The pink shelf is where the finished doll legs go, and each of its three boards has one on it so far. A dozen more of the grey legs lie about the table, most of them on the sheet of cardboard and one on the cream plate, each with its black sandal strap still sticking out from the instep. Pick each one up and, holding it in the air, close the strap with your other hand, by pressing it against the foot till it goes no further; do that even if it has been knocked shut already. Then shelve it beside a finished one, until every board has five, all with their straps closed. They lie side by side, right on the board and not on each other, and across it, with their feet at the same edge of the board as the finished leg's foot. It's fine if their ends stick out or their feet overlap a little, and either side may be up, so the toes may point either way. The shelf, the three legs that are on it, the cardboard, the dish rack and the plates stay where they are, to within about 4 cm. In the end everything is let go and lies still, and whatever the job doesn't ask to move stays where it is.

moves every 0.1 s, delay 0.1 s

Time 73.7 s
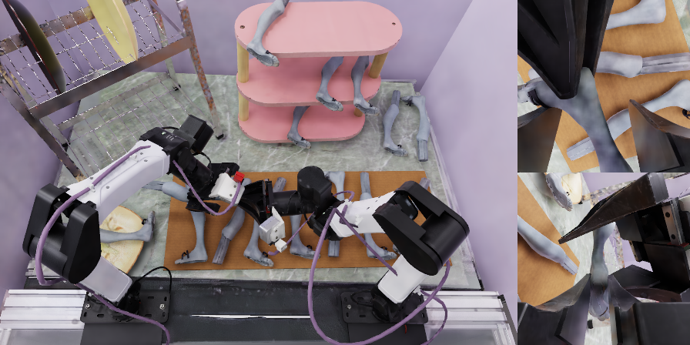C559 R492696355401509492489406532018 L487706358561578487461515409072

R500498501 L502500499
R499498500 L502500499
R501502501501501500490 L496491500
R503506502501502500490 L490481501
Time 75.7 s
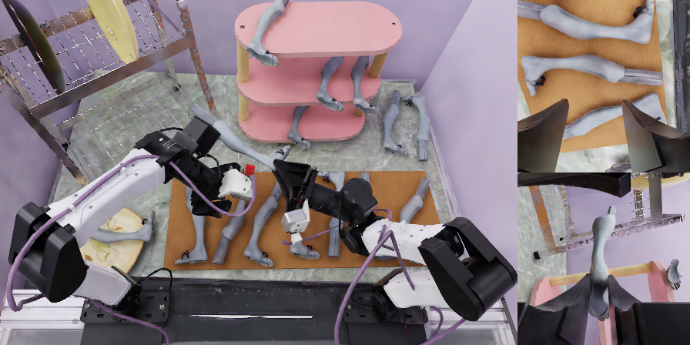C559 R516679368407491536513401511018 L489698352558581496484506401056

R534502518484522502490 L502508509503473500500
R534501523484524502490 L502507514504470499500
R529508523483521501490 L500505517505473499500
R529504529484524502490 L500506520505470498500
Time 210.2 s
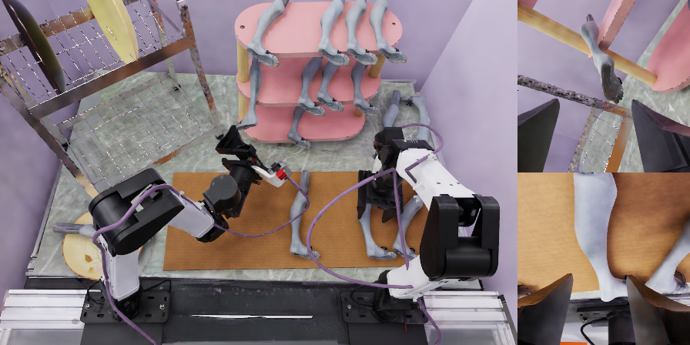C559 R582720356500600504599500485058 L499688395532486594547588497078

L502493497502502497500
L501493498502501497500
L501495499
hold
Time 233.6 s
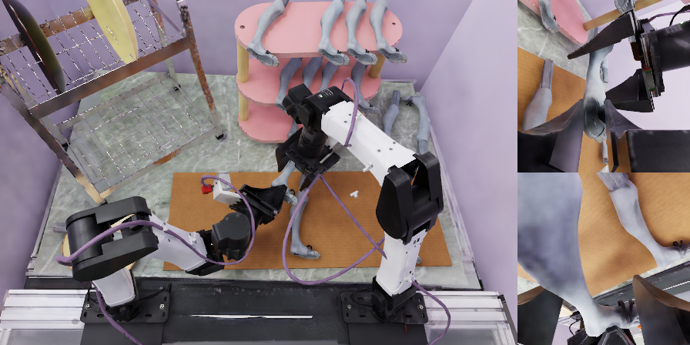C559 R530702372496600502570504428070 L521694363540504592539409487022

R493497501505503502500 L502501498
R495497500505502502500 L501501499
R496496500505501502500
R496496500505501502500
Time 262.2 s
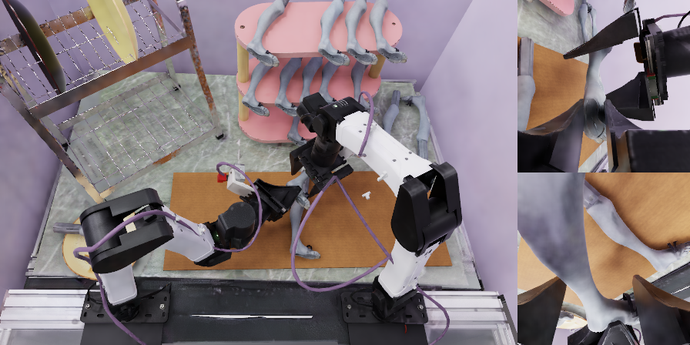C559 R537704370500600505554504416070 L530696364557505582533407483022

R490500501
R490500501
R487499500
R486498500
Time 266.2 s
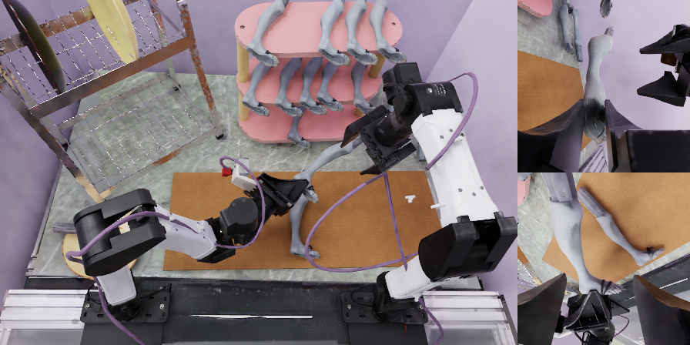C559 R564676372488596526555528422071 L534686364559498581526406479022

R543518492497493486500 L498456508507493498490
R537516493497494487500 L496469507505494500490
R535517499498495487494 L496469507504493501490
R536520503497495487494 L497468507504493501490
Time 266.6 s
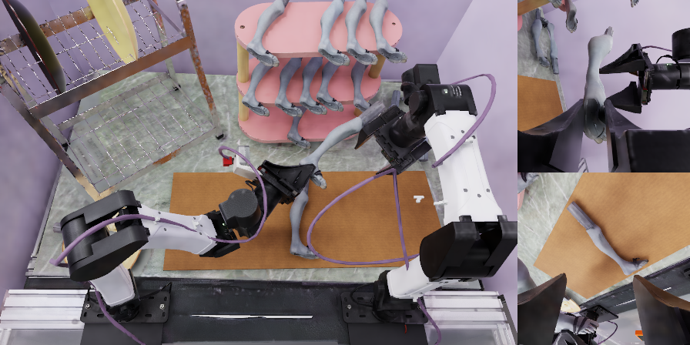C559 R572677372491596527560527425071 L536671364557488582520406473022

R538523508497495487495 L498461507504493501490
R535523505496496487500 L497467507504494501490
R535524509496495487495 L497467508503493501490
R537523513497494486500 L498468510503493502490
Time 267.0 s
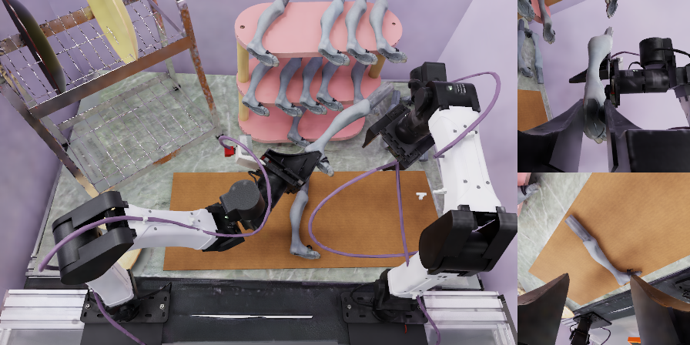C559 R577680376493596528564526427065 L537659365554482582516406469022

R542525518497494486500 L501464512503492503490
R539521515498495486500 L499472510502493503490
R539518519500494486495 L499474514501492504490
R540515524501493485495 L499478519500491505490
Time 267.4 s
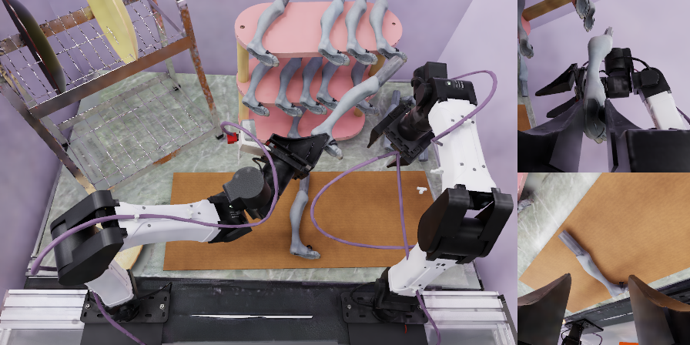C559 R583687382494597525568522430061 L539647367551477583514407466022

R544517530502493484500 L500474523500490505490
R540516523500495485500 L499483522500490505490
R540517522500495485500 L500494528498489507490
R541515524501495484500 L500505537496487510490
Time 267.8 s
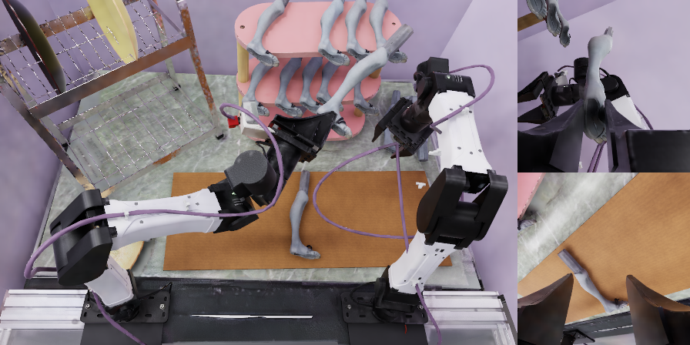C559 R588692391495596527573522435057 L540632369547473584511408463022

R545517530502494484500 L501505544495485511490
R541516522500496484500 L499508538495487510490
R541518522500495484500 L496508538495486510490
R540517524500495484500 L495510539494486511490
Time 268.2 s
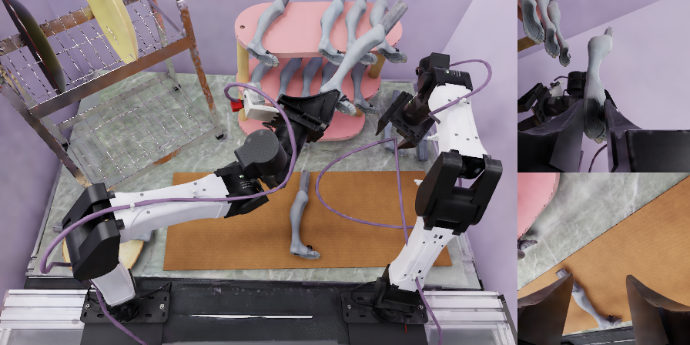C559 R594697401497596529577521440057 L540627377540474588516407466022

R542519530501494483500 L495509546493484511490
R540516522500496484500 L495513540494486510490
R539518521500496484500 L492517540493486511490
R538517523501495484500 L492519540492486512490
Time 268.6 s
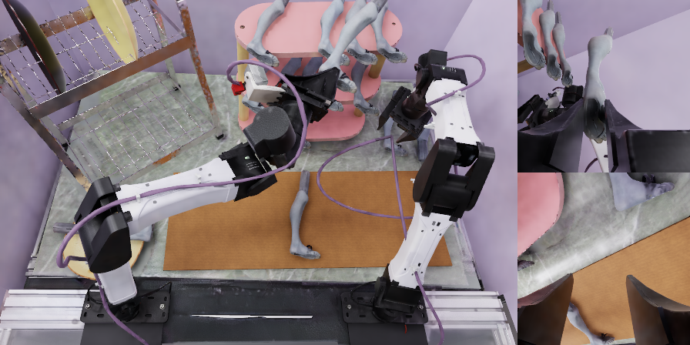C559 R598702410499595531581519445057 L540623386532477592521407470022

R540518532502495483500 L491517545491484512490
R537516524501496484500 L491517539492486510490
R536518523500496483500 L488522539492485511490
R534518524501496483500 L487525540491485512490
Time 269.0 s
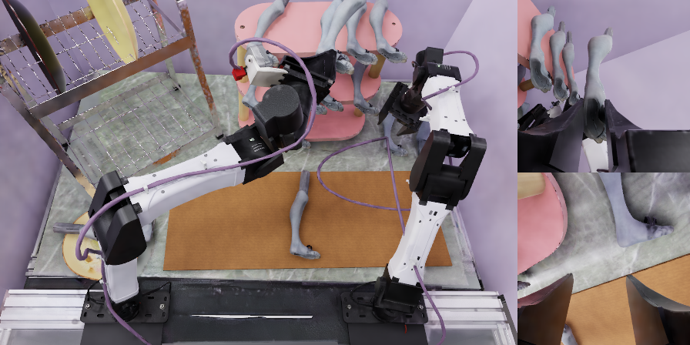C559 R602708420501594535585517451057 L539620395524481595526407475022

R534517531502495482500 L486524544491484511490
R531516524501497483500 L486523539491485511490
R528515520500497484500 L485525535491486511490
R525511515500498484500 L486526530491487510490
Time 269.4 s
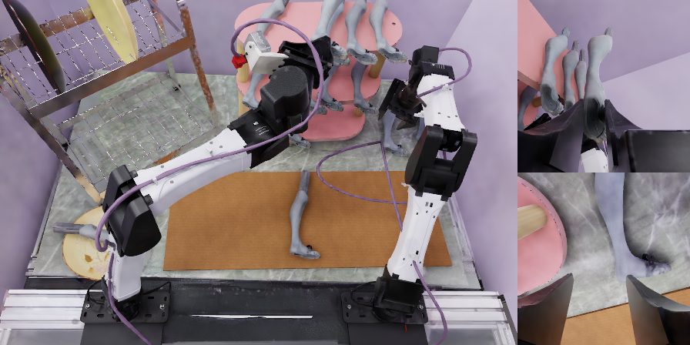C559 R605714429504592538589514456057 L536621404514486598532407482022

R524508516501498485500 L487525528492488509490
R523508513501498485500 L487526527493489509490
R521508509500498486500 L487525524493490508490
R521506507499499486500 L488524522493491508490
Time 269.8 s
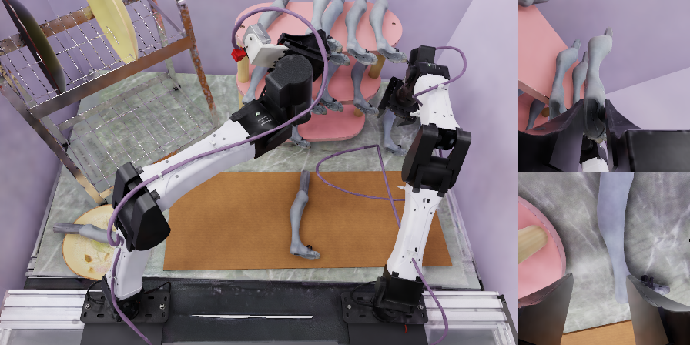C559 R607717435506591541591513460057 L534621409508489599536408487022

R521504506499500486500 L489522519494491507490
R522503506500500487500 L490521519494492506490
R521505504499500487500 L490521519495492506490
R521505504499500487500 L490522519494492506490
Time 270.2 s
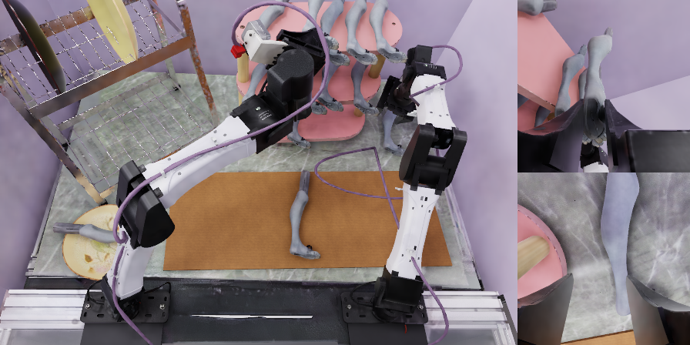C559 R607719438506590542592511462057 L533622412505491599538408490022

R521504503499501487500 L490522517495492506490
R520503500498502488500 L491521515495493506490
R520500498498502488500 L492520513495494505490
R521499497498502488500 L492519512496494505490
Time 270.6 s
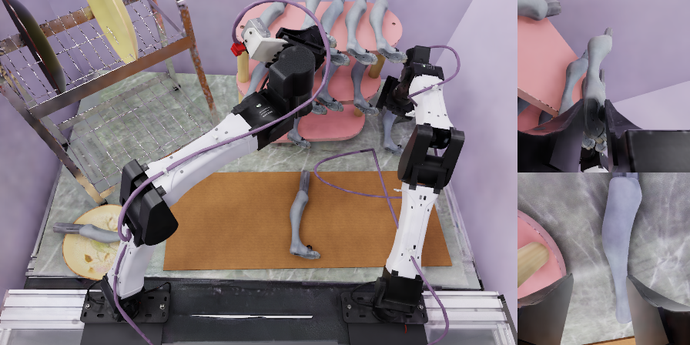C559 R607720440507590543592511463057 L533623414503492600539408492022

R521500495498502488500 L492519512496494505490
R521501495497502489500 L492519512496494505490
R519501495498503490500 L494518511496495504490
R516500495498503491500 L496514507497497504490
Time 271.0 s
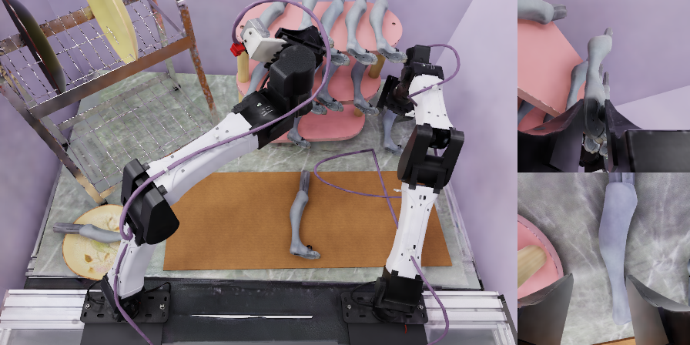C559 R609720440509590543593508464057 L531625416500494600541409494022

R512501496498503493500 L499506502
R509501496498502495500 L499499498
R506501497499502497500 L500496498
R502501498 L500496498
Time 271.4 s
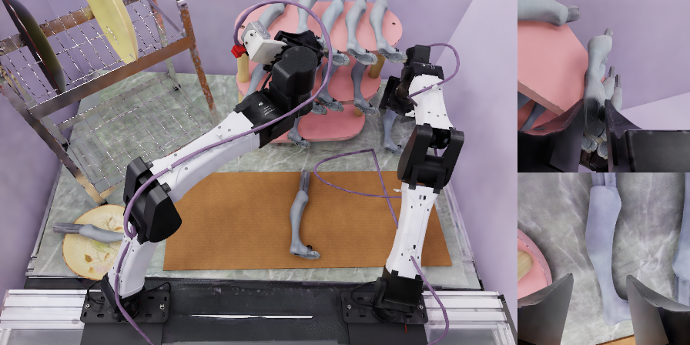C559 R612720440516589542593501462057 L531628417498496600544410498022

R499501498 L500497498
R498501498 L500496498
R498501498 L500496498
L500496498
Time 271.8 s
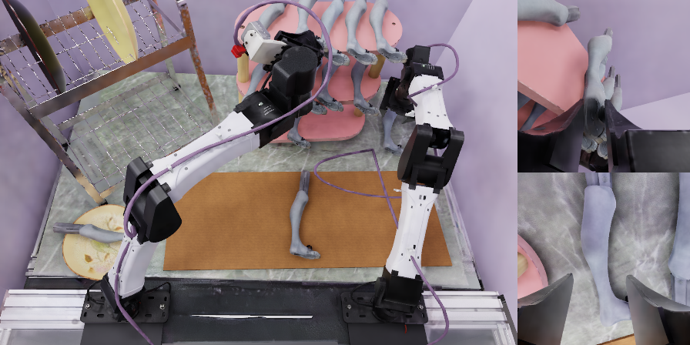C559 R612721439518590541592499462057 L531628417498496600544410498022

R499497501 L500497498
R499496502 L499497498
R499495502 L499497499
R499496502 L499497499
R499496501 L499497499
R499496501 L500497498
R499496501 L500497499
R499496501 L499497499
R499496501 L499497499
R499496501 L499497499
R499496501 L500498499
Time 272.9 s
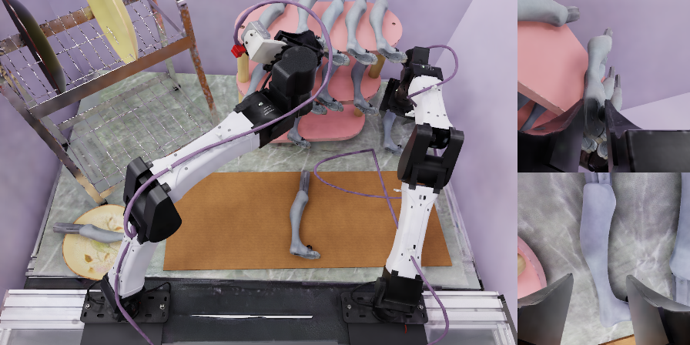C559 R612721439517590541592499462057 L531628417498496600544410498022

R499496501 L499498499
R500497500 L500498499
R500497500
R500497500
R500497500
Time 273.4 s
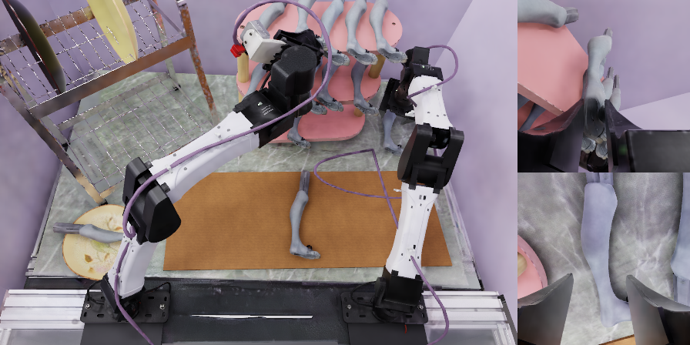C559 R612721439517590541592500462057 L530628417498496600544410497022

R500497500
R499509504 L500507502
R498519507500500501500 L500512503
R498523507 L500513503
R499530507 L501515504
R500536506 L500514505
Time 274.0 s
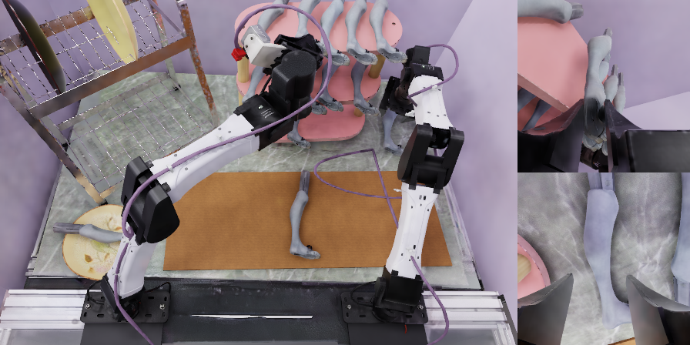C559 R612720440517589543592501462057 L531631417498497600545411498022

R500539504497501501500 L499513505
R500542502495501501500 L498511506
R500545499494500501500 L497507505
R500546498493500501500 L497506505
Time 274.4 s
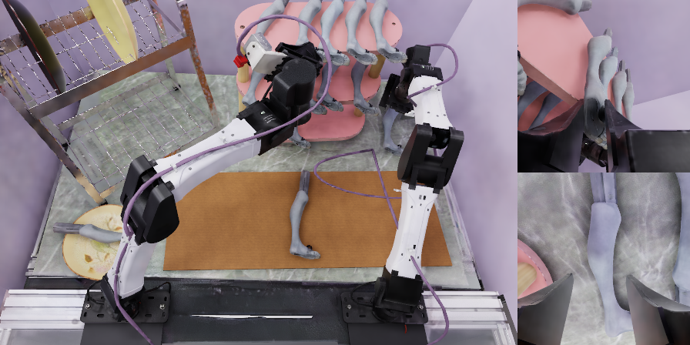C559 R612721443517587546592502461057 L532636418499497600545411498022

R500543498493500501500 L497506504501499499490
R500540497494500501500 L497507504
R500537497494500501500 L497507504499499500490
R500533497495500500500 L496506504
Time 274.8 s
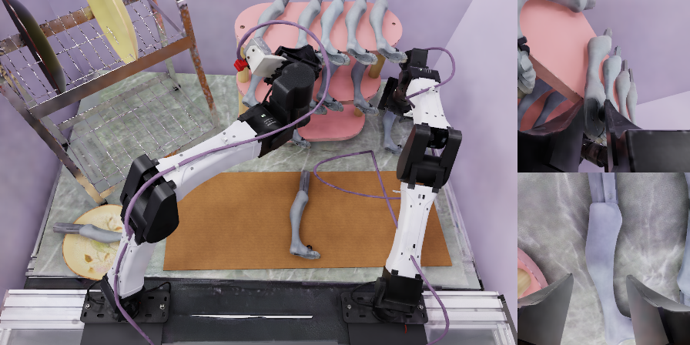C559 R613724443517588545592502461057 L532639418499497600545411497022

R499533496494500500500 L496504504
R500533496494500501500 L497504504
R499532495494500501500 L497504504
R499524495495500500500 L497504503
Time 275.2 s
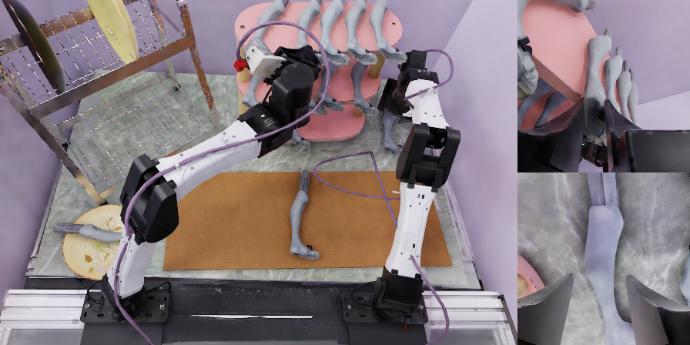C559 R613727443517588544592502461057 L531639419499497600545411498022

R499511496 L497504503
L497504503
R500496501 L497504503
R500496501 L498504502
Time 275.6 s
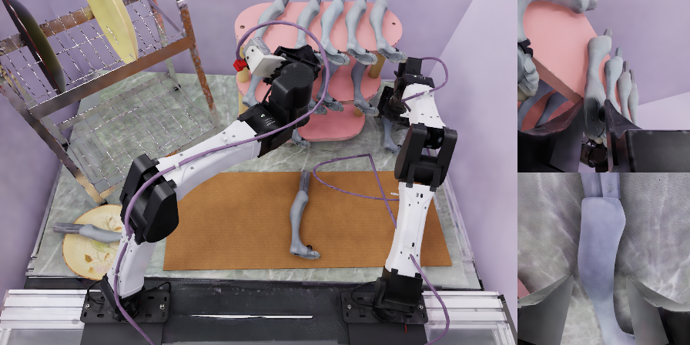C559 R612733442517590540592501461057 L531639419499497600545411498022

R500496501 L499504501
R500496500 L500504500
R500496500 L500504500
R500497500 L500503500
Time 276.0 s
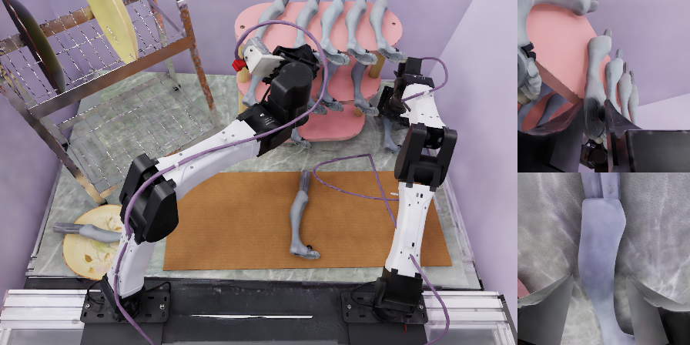C559 R612733442517590541592500461057 L531639419498497600544410498022

R500497500 L501503500
R500497500 L500503500
R500497500 L500503500
R500497500 L500503500
R500497500 L500503501
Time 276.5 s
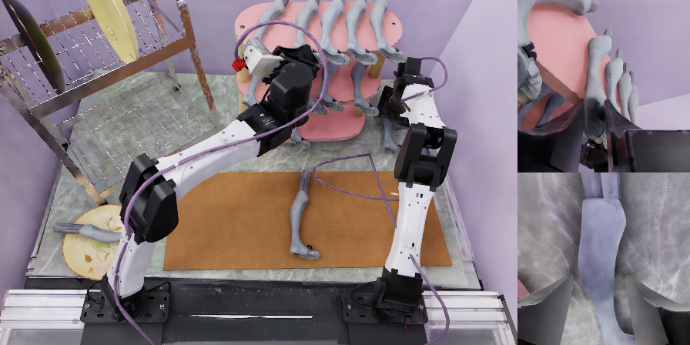C559 R612733442517590541592500461057 L531639419498497600544410498022

R500497500 L500503500
R500497500 L501503500
R500497500 L501503500
R500497500 L500503501
R500497500 L500503500
R500497500 L501503500
R500497500 L500503500
R500497500 L500503500
R500497500500500500460 L501503500500499501540
R500498500500500500460 L501503500500499501540
R500497500500500500460 L501502500500500501540
R500498500500500500471 L501501500500500501509
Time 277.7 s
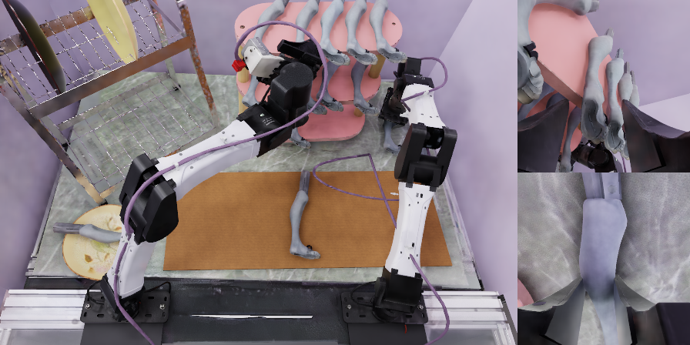C559 R612733442517590541592500461029 L531639419498497600544410498060

R500497500500500500471 L501501501500500501505
R500498500500500500471
R500498500
R500498500
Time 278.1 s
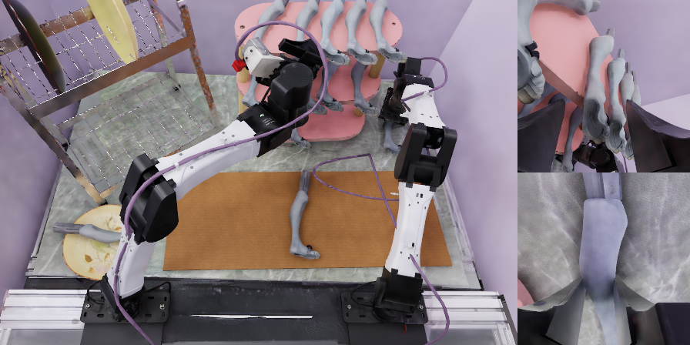C559 R612733442517590541592500461029 L530640419498497600545411498067

R500498500
R501492501501500500490 L501499494
R502486502503500500490 L500499488501499499500
R503476503505500500490 L499500478501498498500
R504467506507500499490 L499497469502498496500
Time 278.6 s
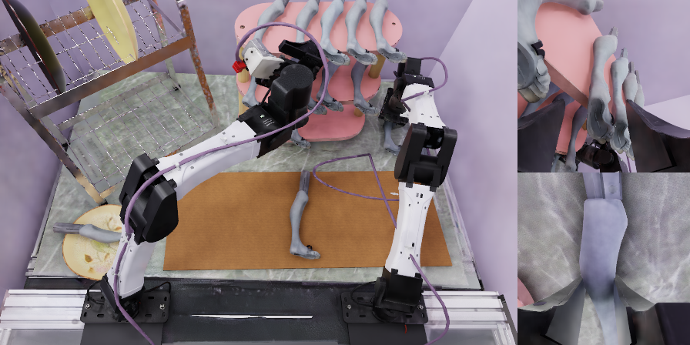C559 R612732442517590540592500461029 L530642419497498600547412500067

R505458508510501498490 L500490457504500493500
R505455509511501498490 L499485451505500491500
R506461508510501498490 L496484458505500491500
R505473504508502499490 L497492462504501491500
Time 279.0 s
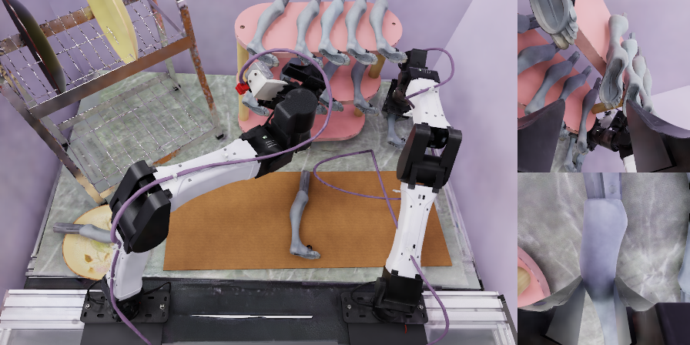C559 R612722443518587546592502461029 L532646407498499600548412500067

R504486500506502500490 L498503466503503492500
R504494497504503501490 L499515465501504493500
R504498499504503501490 L501510471501504493500
R501503492504506502490 L502510471501505492500
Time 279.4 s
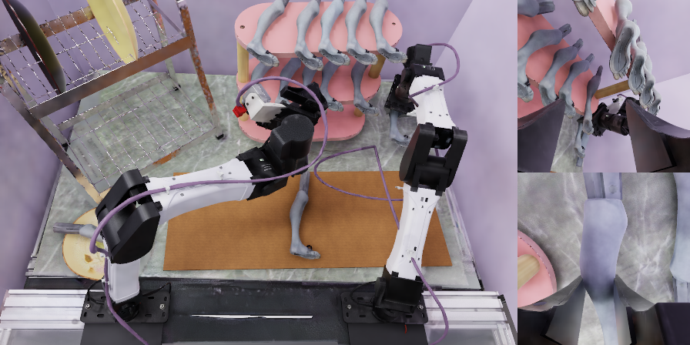C559 R612717441518586548592502461029 L532652397501499600548412499067

R497509482504508503490 L500510471501505491500
R497509481504508504490 L498509475501504491500
R496501480505509503490 L499507477501504491500
R495495482507509503490 L500505479502504491500
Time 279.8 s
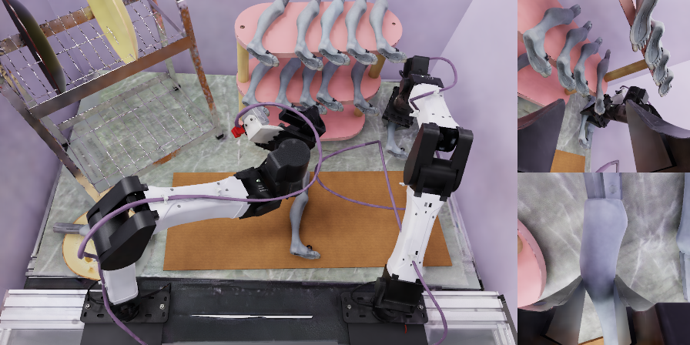C559 R609721431517589543590504456029 L532660389506501600548412498067

R493495475507510503490 L499508479501504491500
R491489471506509503490 L499507479501504491500
R491484473507509502490 L500506480501504490500
R491480473506508502490 L499505481501504490500
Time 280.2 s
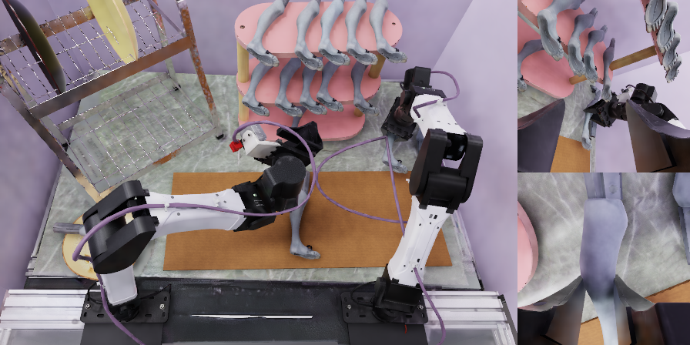C559 R607719420517589542586507450029 L532666383510502599547412497067

R493486482506507501490 L499500485501503490500
R490487481504506501490 L500500485501503490500
R488489478503506501490 L500501484501504490500
R485489471501507501490 L499505481501504491500
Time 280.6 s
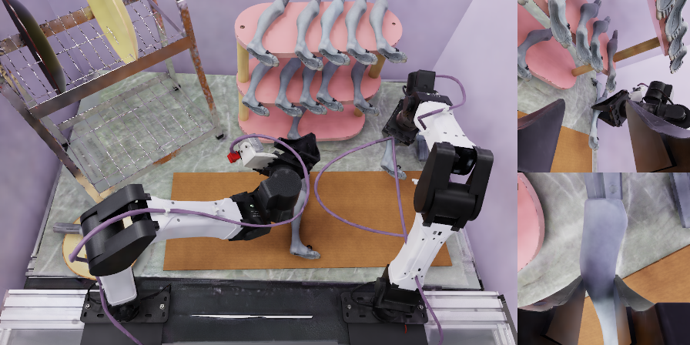C559 R603712412517588545583512446029 L531671379513503599546411496067

R489491476501506500490 L500503484501504491500
R485491476500507499490 L500503483501504491500
R481495475499507499490 L500504482500504490500
R475498469496507500490 L499509479500505490500
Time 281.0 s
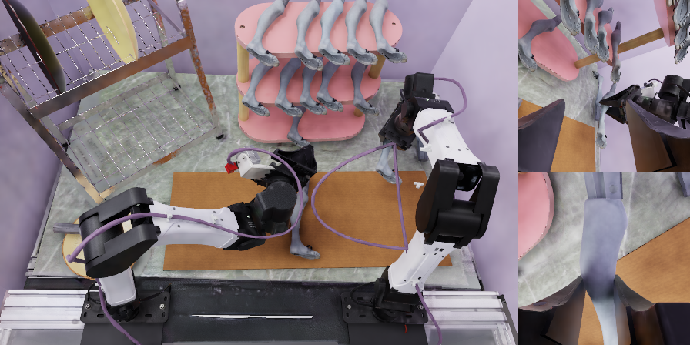C559 R597705405517586547581515444029 L531676375516503599545411495067

R481500475496506500490 L500504483500505491500
R479500479496507499490 L499505483500505491500
R476504481496508498490 L499505482500505490500
R469506478494508497490 L499510478500506490500
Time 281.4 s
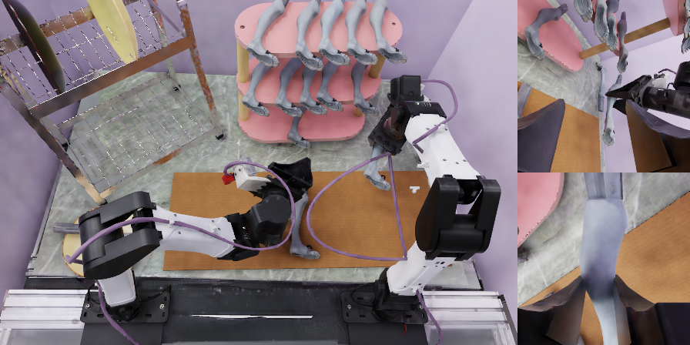C559 R588701398517587546580515442029 L530681370519504598543410495067

R475507481495507498490 L501507481500505490500
R476508483495508497490 L501506482499505490500
R476509485495509496490 L501507482499506490500
R470510485494509495490 L500514479499506491500
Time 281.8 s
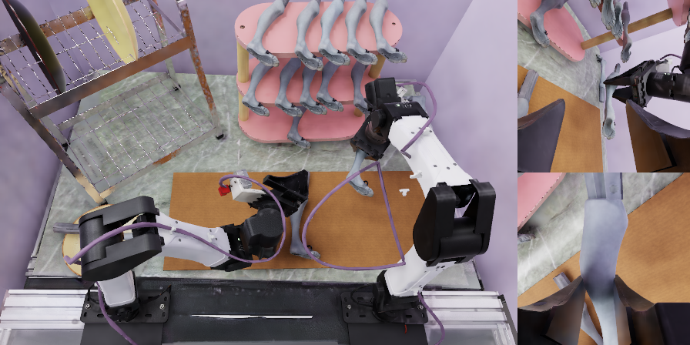C559 R576700393517589542579513440029 L529686365523504597541409494067

R475509489495507496490 L501511482499506492500
R474507494496507496490 L503510484499506491500
R474507499497508495490 L503513485498506492500
R469508501496508494490 L502518484498507493500
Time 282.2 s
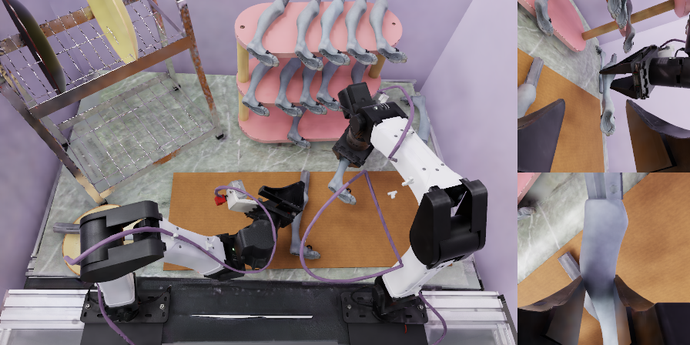C559 R565701387518590538578510438029 L528690360528504596538408493067

R472510501496506494490 L503518485498506495500
R478510501497506494490 L505515491498505495500
R485509502498507493490 L506510496498504494500
R488508505498506493490 L507508499498504495500
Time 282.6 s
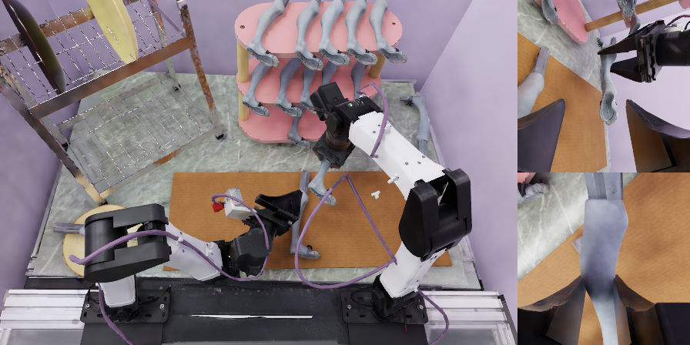C559 R553701386520591536577508437028 L527694357531505595536407493067

R489508506499505493490 L505509500499504496500
R491510505498504494490 L505508500499503496500
R495510504498504494490 L504508500499503496500
R497510506499504494490 L503507501499502497500
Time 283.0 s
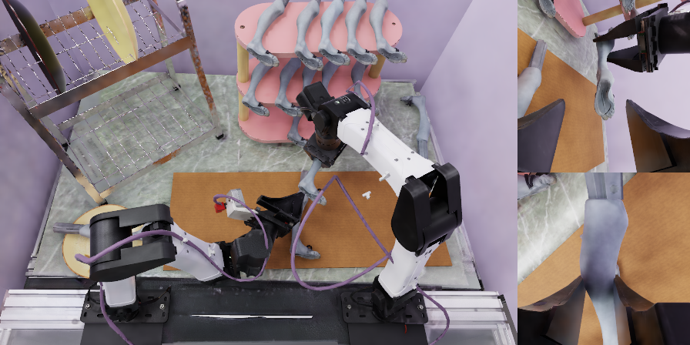C559 R548700386521591535576507436028 L529696356534505594534406492067

R496510506499503494490 L502506502499502497500
R496510506499503493490 L501507502499502497500
R495510506499503493490 L501508502498502497500
R498510507499503494490 L501507502498501498500
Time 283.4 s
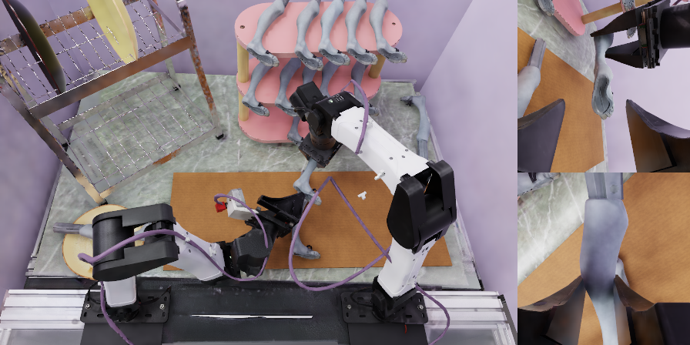C559 R545700386522591534576506435028 L529696357535504594533406492067

R502510506499503494490 L501506501499501498500
R505510506499503494490 L501506501
R505510506499502494490 L501506501
R506510507500502494490 L501505501
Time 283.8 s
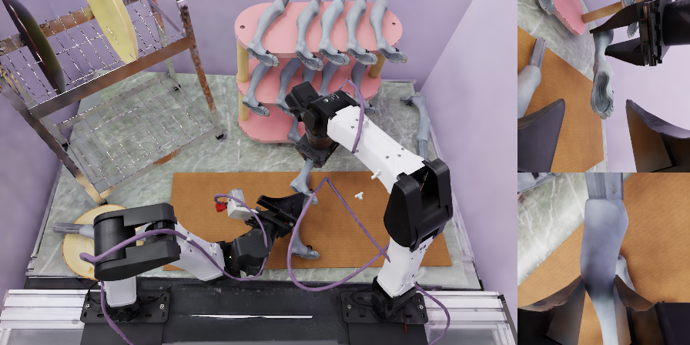C559 R544700386523591534575506434028 L529697357535505593533406492067

R505510507500502494490 L500502501
R505509506500502495490
R503506505500501497490
R502501503
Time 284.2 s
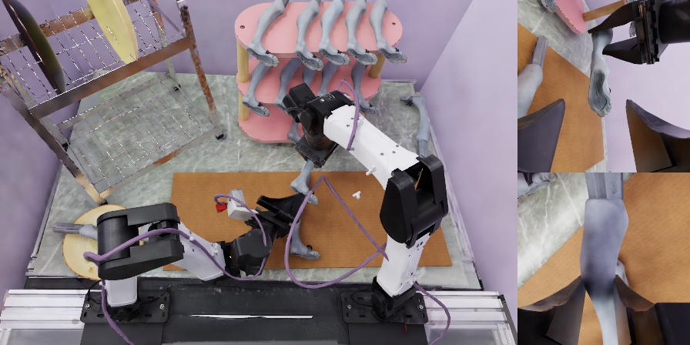C559 R545703387527591532575502433028 L529698357536505593532405493067

R501498502
hold
hold
hold
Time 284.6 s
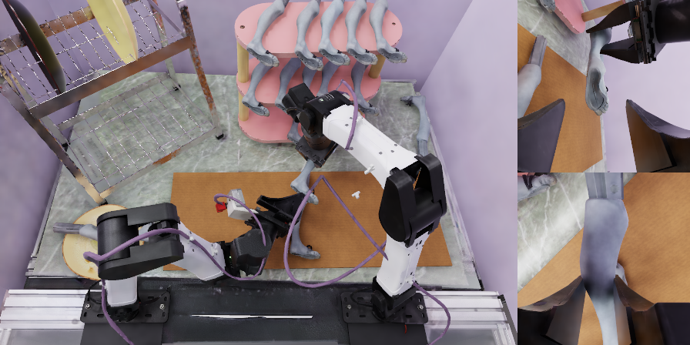C559 R545703387528590533574501433028 L529698357536505593531405493067

L503502505499502501500
L506502511499504502500
L507502516499503502500
L509501516499503502500
L511499511
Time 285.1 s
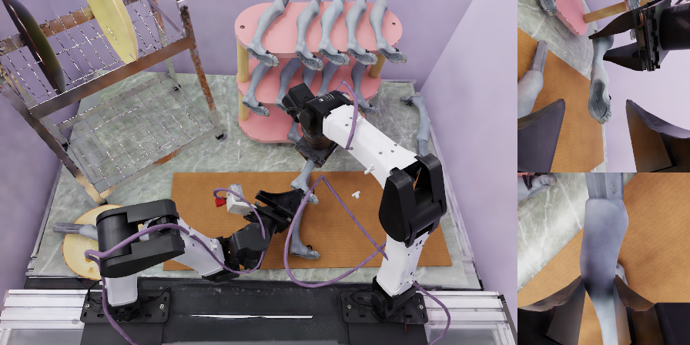C559 R545703387528590533574501433028 L529699361537506593532405493067

L513496508
L512496508
L511496509
L509496508
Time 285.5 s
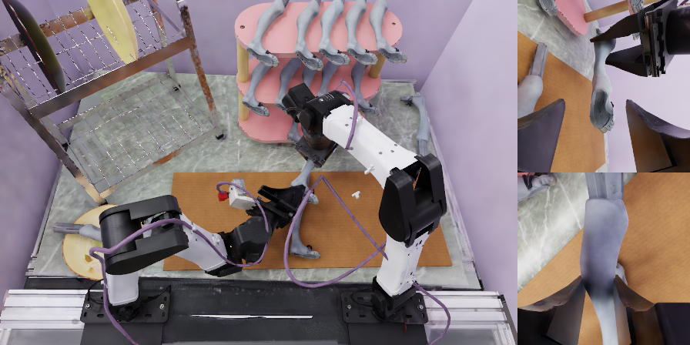C559 R545703387528590533574501433028 L530699364538506592532406493067

L508495508501500500500
L508494508
L508495507
L507493505
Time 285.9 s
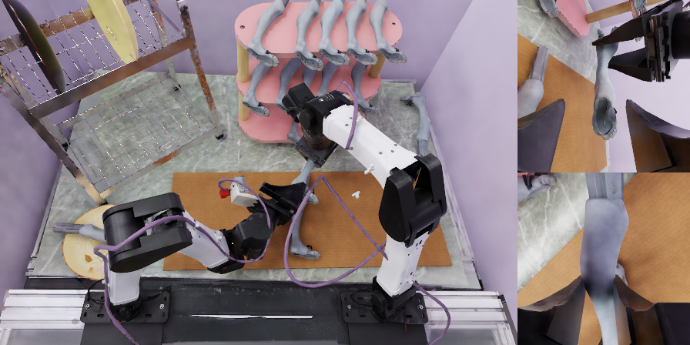C559 R545703387528590533574501433028 L531700366538507592533406494067

L506491503
L506491502
L506491502
L506491502501500500460
